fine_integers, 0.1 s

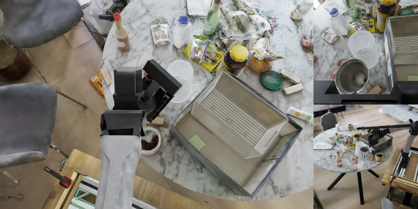R 347 92 161, 69 -16 -70, -34 -93 -12, 34. Camera 143 -5 749, 32 14 -94, 39 -92 0
34725,9231,16112,28176,-5702,12040,3379

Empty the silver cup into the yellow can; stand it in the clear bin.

36067,8790,14769,28184,-5670,11997,3359
